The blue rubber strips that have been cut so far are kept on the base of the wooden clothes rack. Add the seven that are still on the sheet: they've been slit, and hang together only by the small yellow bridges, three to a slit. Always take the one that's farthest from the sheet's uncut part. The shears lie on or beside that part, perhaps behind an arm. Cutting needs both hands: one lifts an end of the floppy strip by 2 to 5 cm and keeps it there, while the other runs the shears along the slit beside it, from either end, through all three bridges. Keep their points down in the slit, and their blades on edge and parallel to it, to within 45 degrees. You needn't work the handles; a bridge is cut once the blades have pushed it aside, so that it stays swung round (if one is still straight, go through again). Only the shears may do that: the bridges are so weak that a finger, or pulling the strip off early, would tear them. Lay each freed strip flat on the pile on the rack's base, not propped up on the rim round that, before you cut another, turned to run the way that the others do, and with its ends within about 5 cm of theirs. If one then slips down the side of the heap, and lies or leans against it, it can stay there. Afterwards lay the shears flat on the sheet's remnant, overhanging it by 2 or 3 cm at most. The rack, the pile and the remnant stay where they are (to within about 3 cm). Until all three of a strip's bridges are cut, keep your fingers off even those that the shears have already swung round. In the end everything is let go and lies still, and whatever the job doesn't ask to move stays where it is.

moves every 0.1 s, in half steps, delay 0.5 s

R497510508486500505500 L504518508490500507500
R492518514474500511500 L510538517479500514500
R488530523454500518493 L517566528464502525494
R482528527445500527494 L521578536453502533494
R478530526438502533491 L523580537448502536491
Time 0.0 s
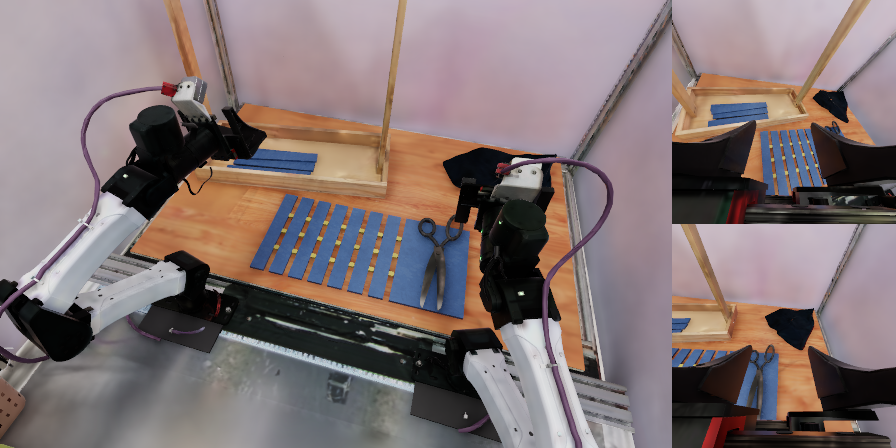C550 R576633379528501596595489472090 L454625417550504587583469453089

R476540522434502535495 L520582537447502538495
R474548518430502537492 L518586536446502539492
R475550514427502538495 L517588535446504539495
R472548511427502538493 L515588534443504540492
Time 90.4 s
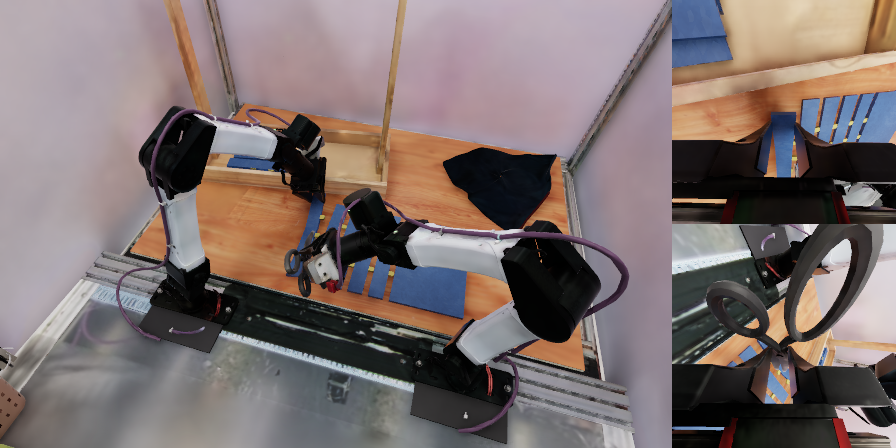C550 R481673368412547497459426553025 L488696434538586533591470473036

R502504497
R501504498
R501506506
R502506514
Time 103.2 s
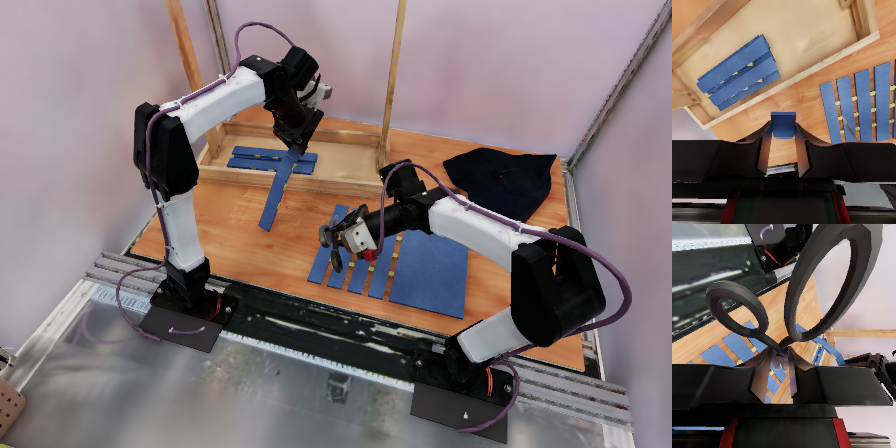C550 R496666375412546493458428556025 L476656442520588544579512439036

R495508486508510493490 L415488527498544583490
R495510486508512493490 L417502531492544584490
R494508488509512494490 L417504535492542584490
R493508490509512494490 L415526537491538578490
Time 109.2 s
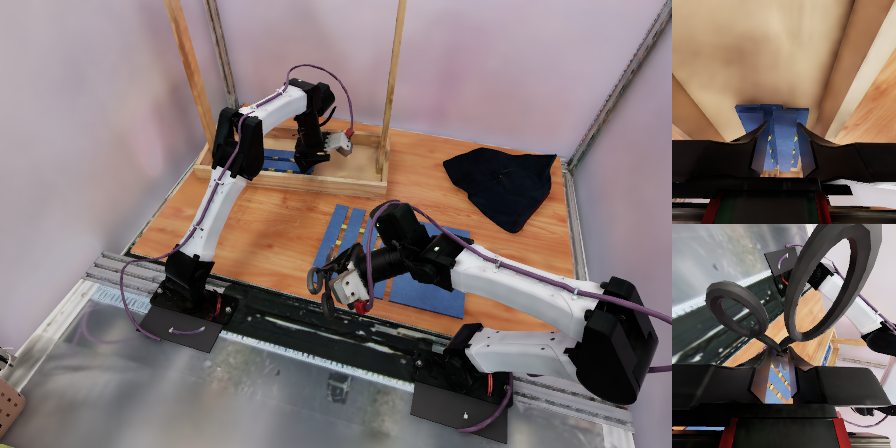C550 R493667353413548495458429556025 L479697468514599502485505401045

L528476426488432503508
L529498424485424504505
L525504429488418503507
L521504431490416503500
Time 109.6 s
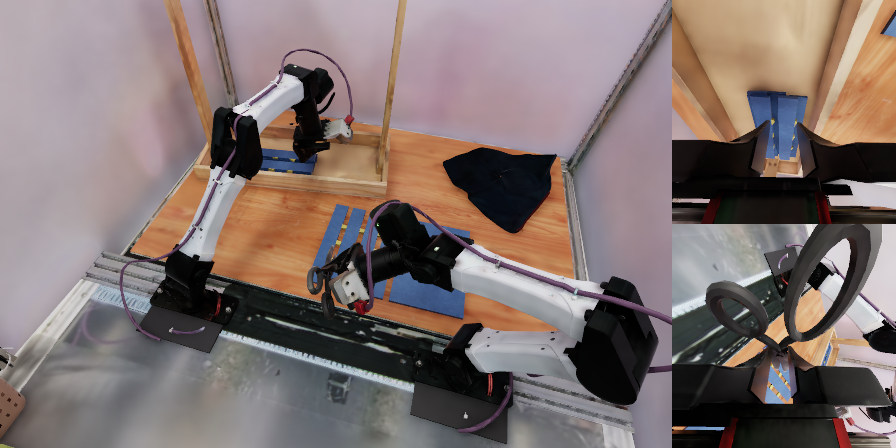C550 R493667353413548495458429556025 L479685468516598506490508401045

L525500434494414501505
L531498441498414499500
L535500443498414499500
L536502445498414499500
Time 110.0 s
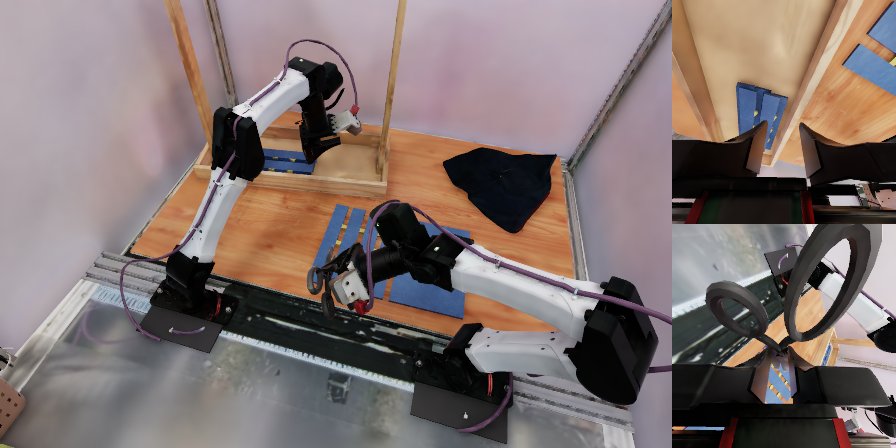C550 R493667353413548495458429556025 L484680458515599507517504401053

L533506445498414499500
L532508444498414499500
L535510443500414500500
L538514446500416500500
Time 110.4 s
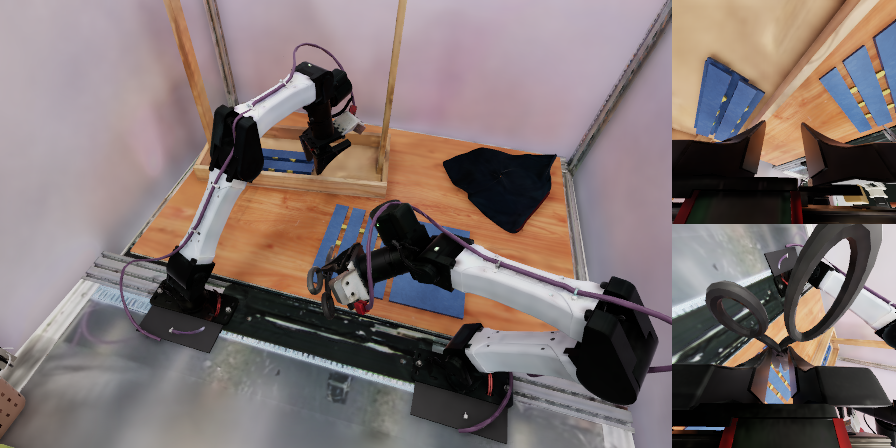C550 R493667353413548495458429556025 L488679448511599507552500414058

R500514500 L545544456502432501500
R500528500 L548576466502450501500
R500542500 L546592479503468502500
R500554500 L543596489504480501500
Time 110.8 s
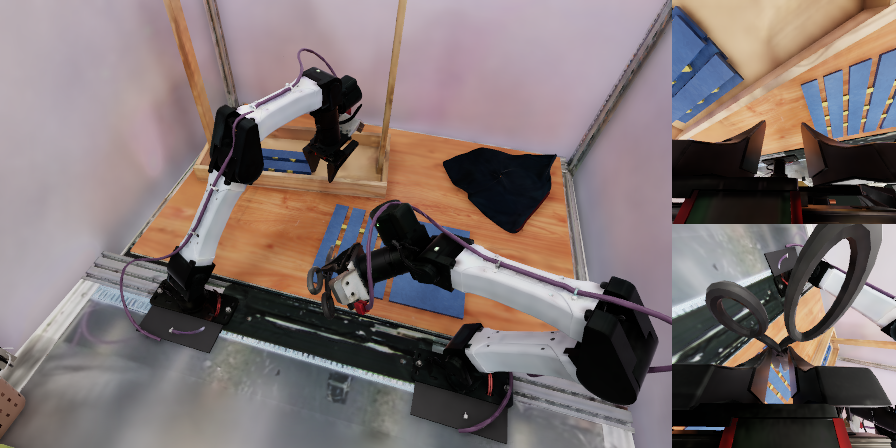C550 R493667353413548495458429556025 L493679439508599508580499440058

R501550498 L532572501506488502500
R498536499 L516560505505492504500
R497520500 L504550505502496507500
R496516502 L496548502500496510500
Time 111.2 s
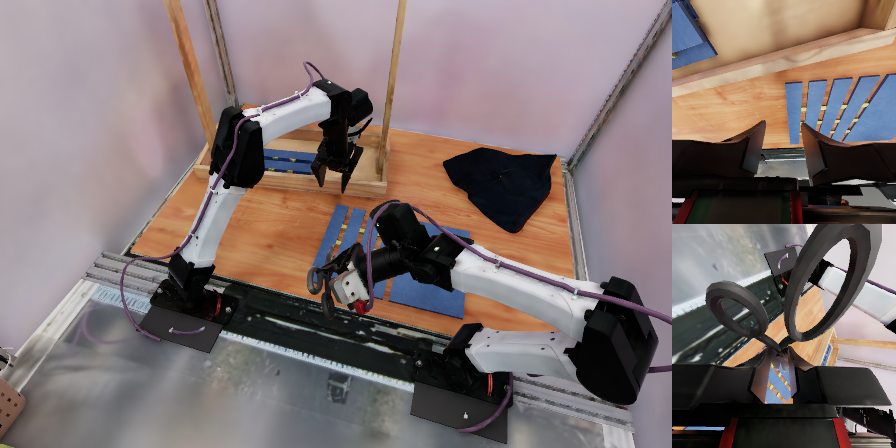C550 R493667353412548496458428556025 L499684431505600509594498465058

R499518502 L494546498497498510500
R502520501 L492546497497498510500
R503520500 L492542497497500510500
R503516500 L494532495498500509500
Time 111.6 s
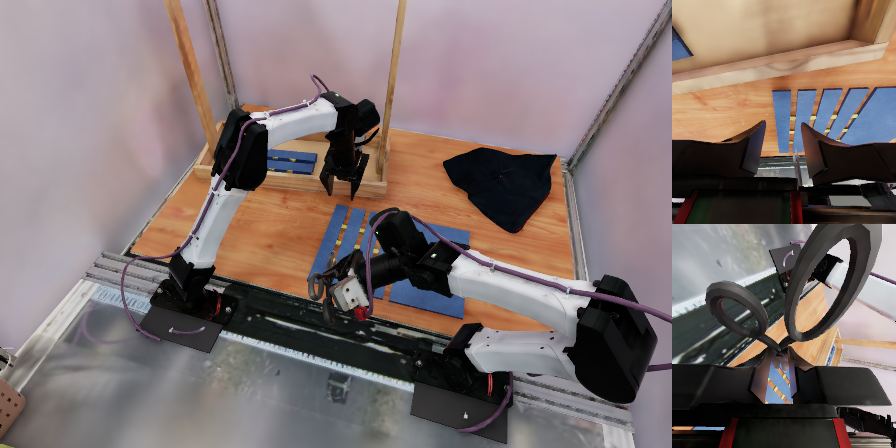C550 R493671352413549495457429556025 L504688431508599512595496470058

R501508498 L500512497
hold
L500494500
L499494502
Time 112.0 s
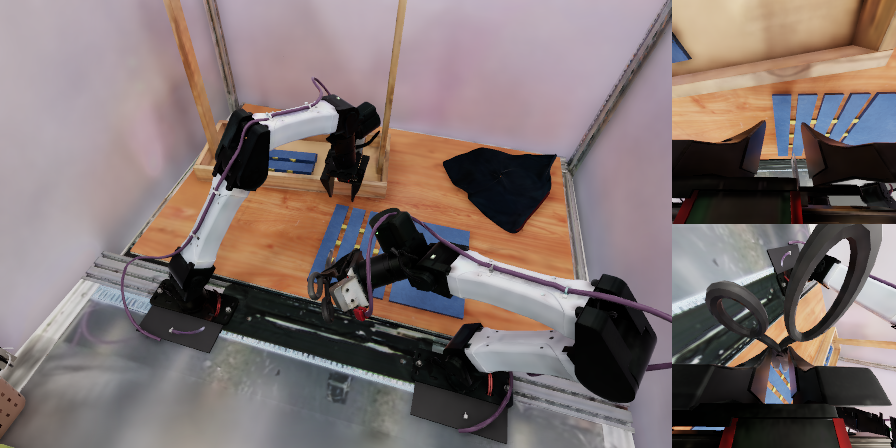C550 R493672353412548496458428555025 L504692431506599512596497471058

L499494502
L499494502
L500494500
L500494500
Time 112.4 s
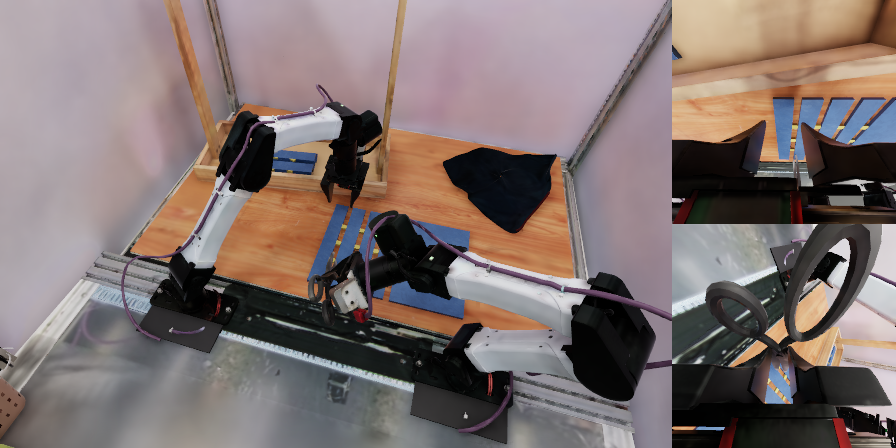C550 R493673352413549495458429556025 L504695430503599511596501471058

L500494500
L500494500
L500494500
L500496500
L500496500
L500496500
L501496498
L500496500
L500496500
R494502485 L500510500498500499495
R486502472 L500524500498500499495
R480502460 L500536500498502499489
R479498462 L501544498498502499493
R483494480503508502490 L504538501501502498495
R486494495505512504490 L508526503
R488496503506514505490 L506518505
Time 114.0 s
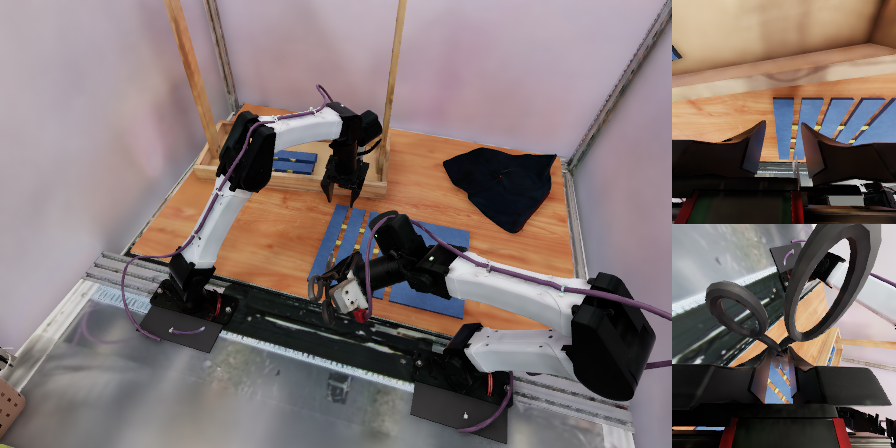C550 R493674352413549495457429556025 L504695430503599512596501471056

R488496506506514505490 L505514504
R492492511505512504490 L502514501
R494490515505512504490 L500514500
R495490516505510504490 L500520500
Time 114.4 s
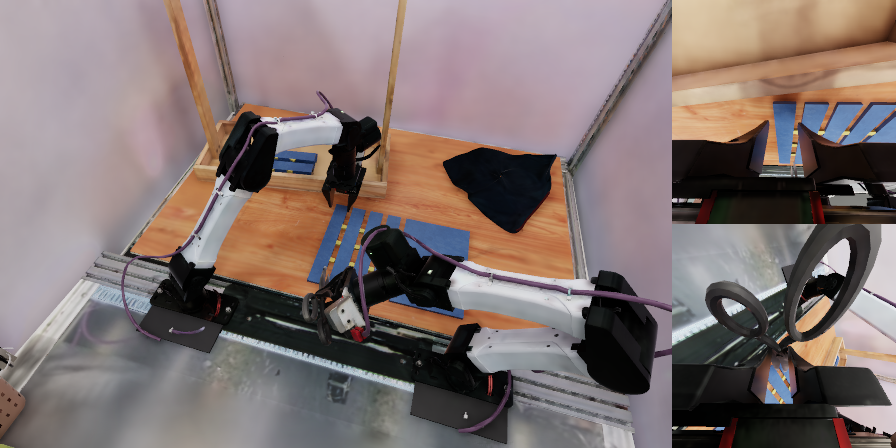C550 R490675343414549489453430555025 L503699430502599511596501471048

R495490516505510504490 L500522500
R495490516505510504490 L503520500
R495490514505508504490 L502522501
R496492509503506502490 L500526500
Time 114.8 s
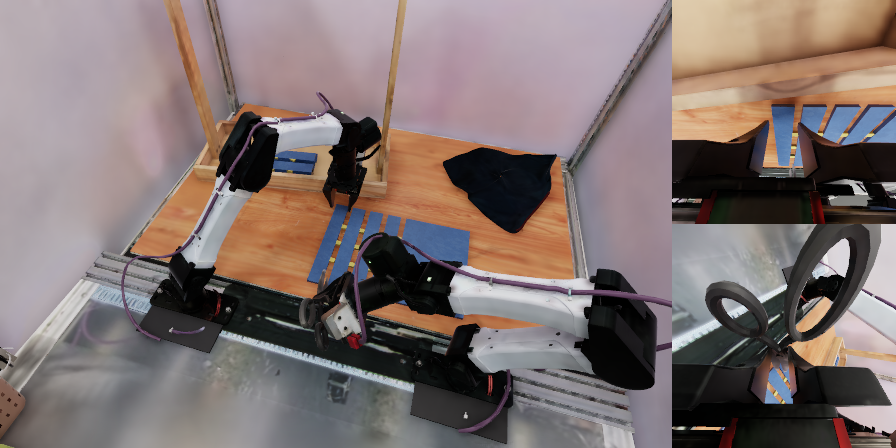C550 R489676341413549491454430555025 L504700430503599512596500471048

R496494505 L500524500
R498496503 L498520499
L500514500
L500514500
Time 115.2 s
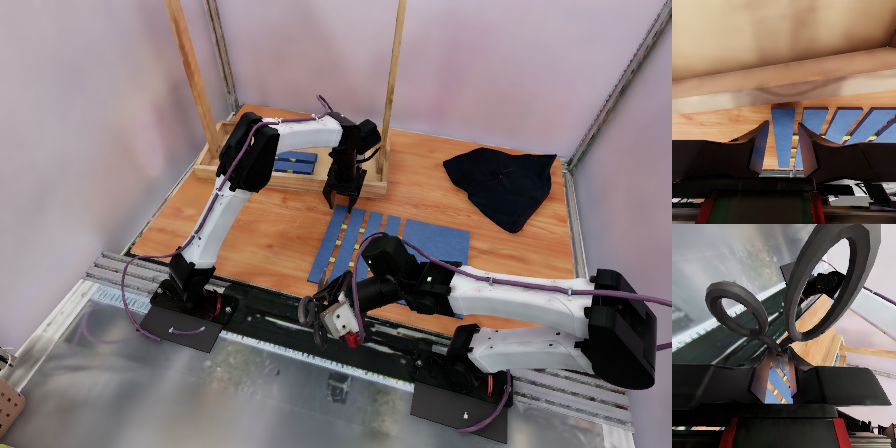C550 R489676343413549494456430556025 L504702430504599512596500471048

L498514499
L498514499
L497514498
L498512496
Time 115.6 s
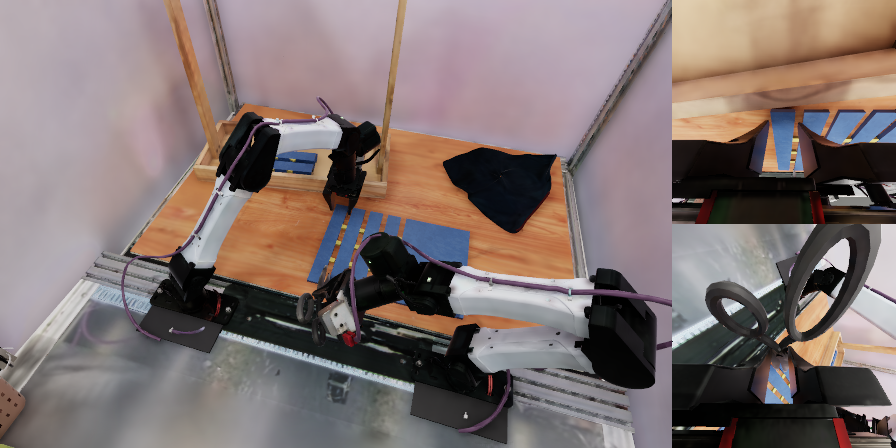C550 R489675344413549496458429556025 L504703430504599512596500471048

L498512496
L500508497
L500504500
hold
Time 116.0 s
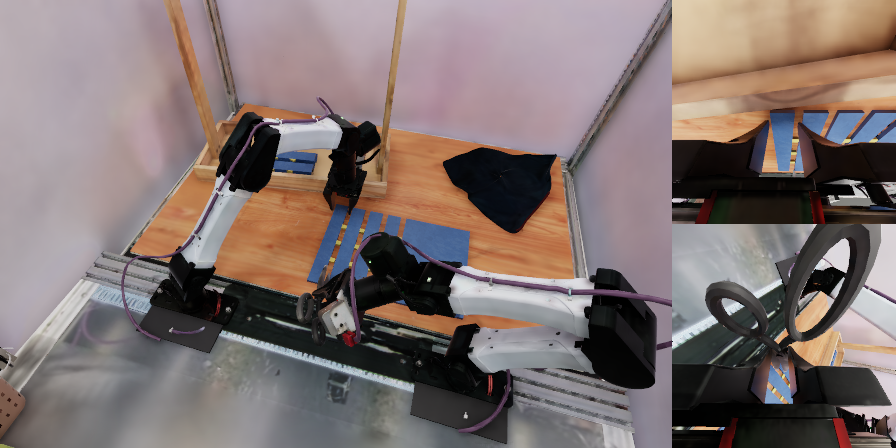C550 R489675344413549496458429556025 L504703431504599513596500471048

hold
L500502500498500499472
L501502498498500499472
L498500499499500502480
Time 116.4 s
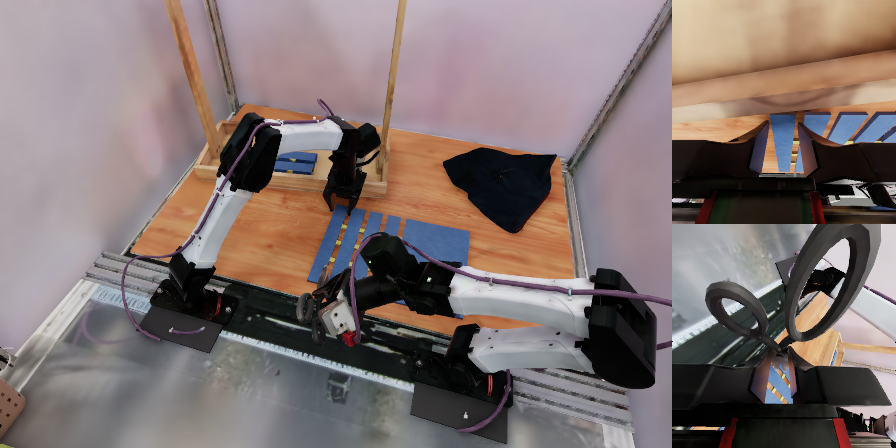C550 R489675344413549496458429556025 L504704430504599512596500470048

L498500499499500502485
R500498507 L496494499503498492485
R499498514 L493488500509496484485
R498498519 L490478500514496471490
R497496520 L487472500517494463490
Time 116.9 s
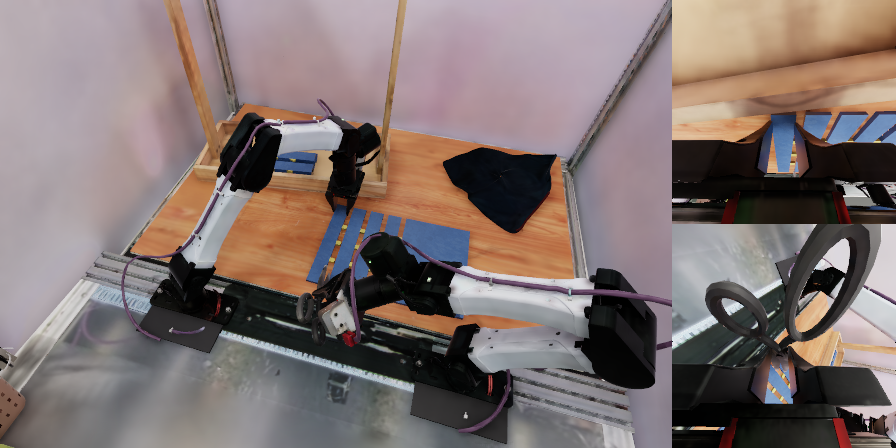C550 R489675344413549496458429556025 L504704430504599512595500470035

R495492514 L489472502514494468490
R495488514 L495468506515494469490
R493488512 L505464514517494468490
R494488515 L504460515518494466490
R493488512 L504460515515494469490
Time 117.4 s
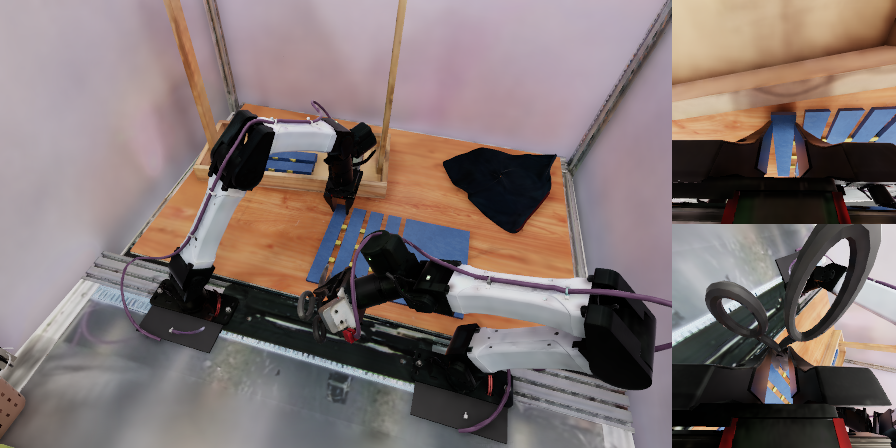C550 R489676345413549497458429557025 L503703430512598517595494470035

R494488508 L502456514515494469490
R493486502 L502454514518494469490
R493486500 L502454514516494472490
R493486500 L504456515514494478490
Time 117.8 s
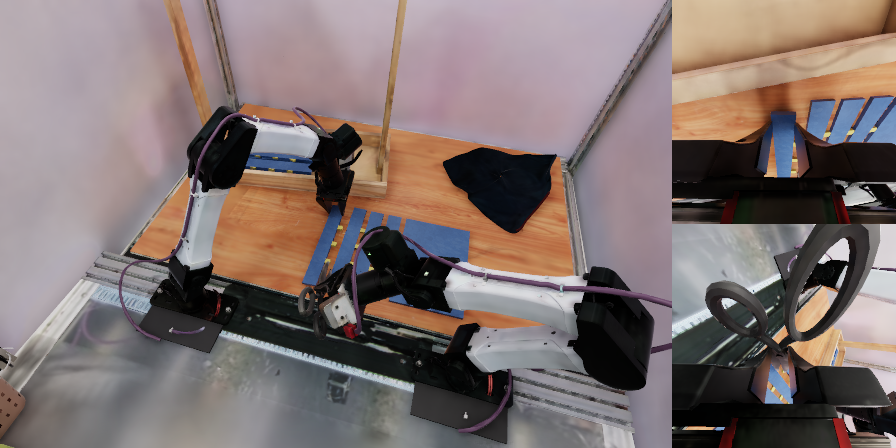C550 R489676347413549497458429557025 L501702429523595522594484471036

R493486500 L510458517510496483490
R493488500 L511458518509496484490
R497494498 L511458518508496486490
L511458518508496486490
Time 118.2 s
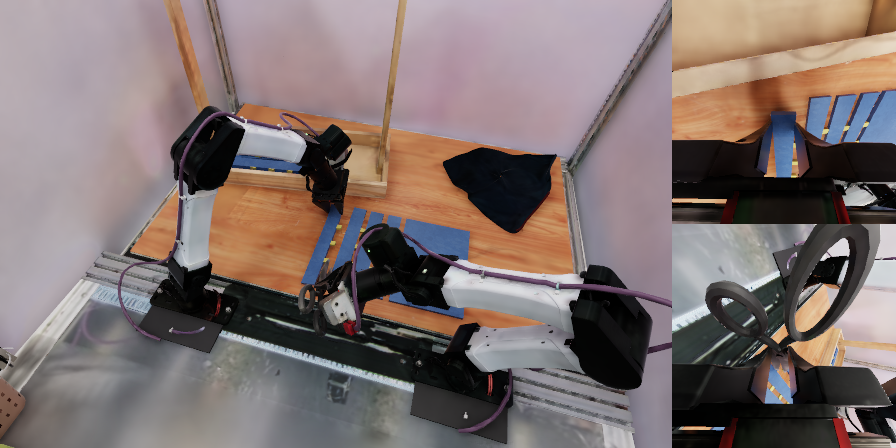C550 R489676349413549497458429557025 L500701428532591527593476471036

R504506498 L512460517508496486490
R504506498 L510466513508498489490
R503506500 L510478507506498492490
L504494501
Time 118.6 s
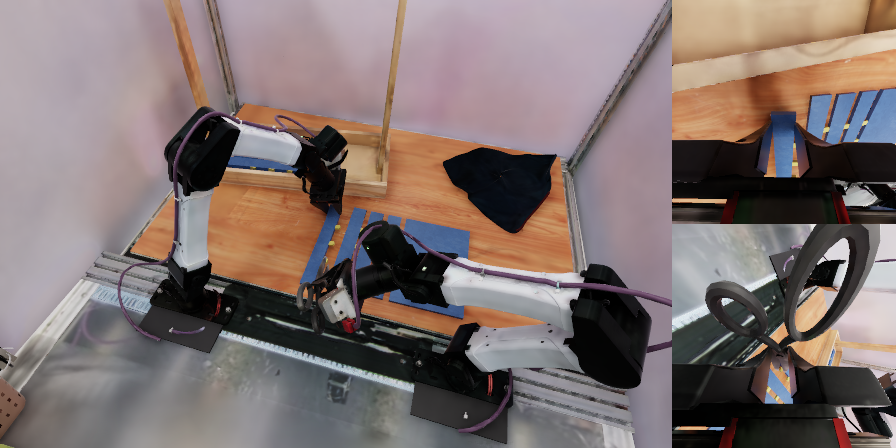C550 R488674349412548496459428555025 L499701428534590528592474472036

L500506497
L498508496
L498506496
L498506496
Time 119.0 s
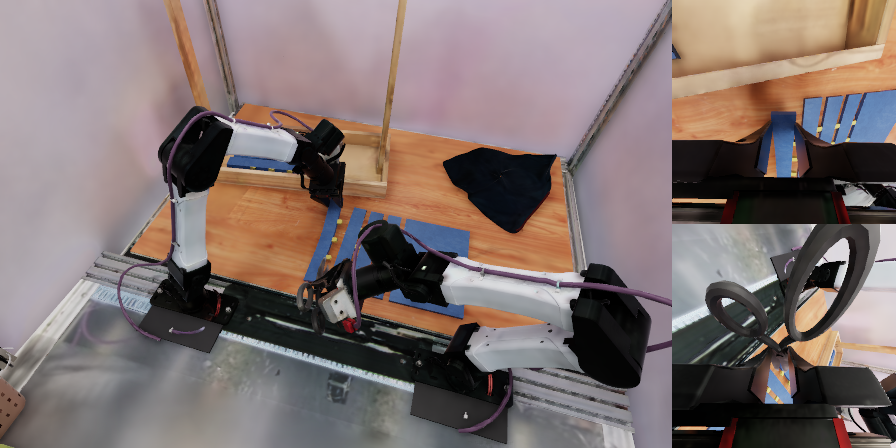C550 R488674349412548495458428556025 L500696431538587532591470472036

L498506496
L498506496
L498506496
L498506496
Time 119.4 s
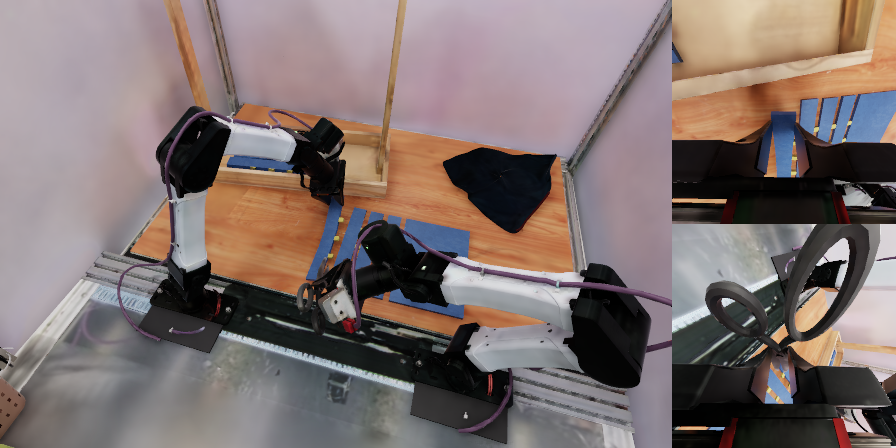C550 R488674349413548495457429556025 L501696431539586533591469472036

L500506497
L498506496
L500504497
L500504497
L500504497
L500504497
L498504499
L498504499
R505502514 L498504499
R508504526 L498504499
R508502523
R502498511
R495490496502494504490
R494490491500494503490
R496488499500494503490
R497488508
R497488508
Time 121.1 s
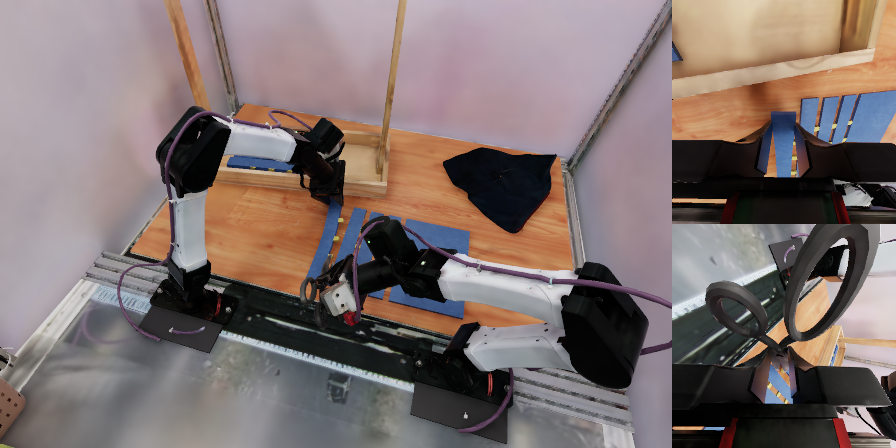C550 R490676353413549498459429557025 L501696431539586533591470472036

R496488505
R497488498
R496490495
R496488502
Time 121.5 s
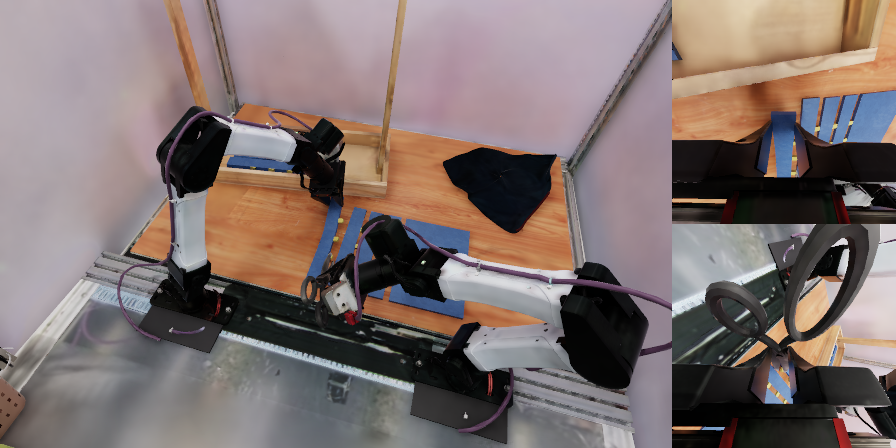C550 R490676353413549497458429557025 L501696431539586533591470472036

R493484510
R493486510
R494486508
R496488502
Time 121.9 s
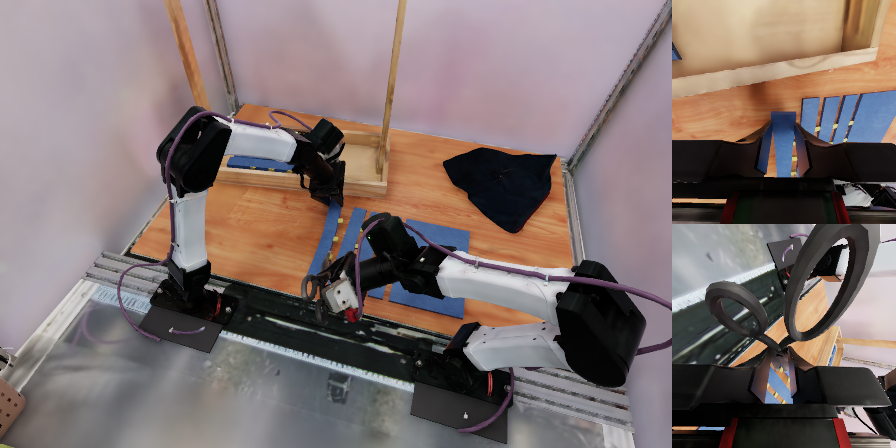C550 R490676354413549497458429556025 L500696431538586533591470472036

R496486499
R495486506
R494486511
R494488515
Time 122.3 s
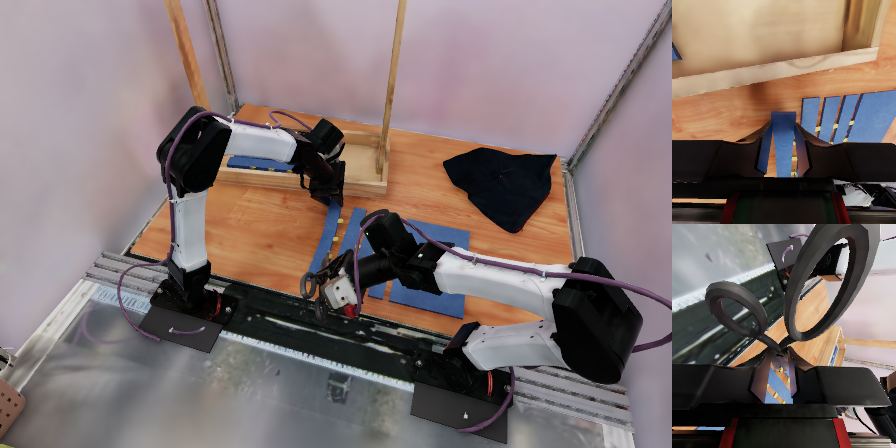C550 R490676355413549496458430557025 L500696431538586533591470472036

R493490520
R496488519505498504490
R496488519505498504490
R496486512505498504490
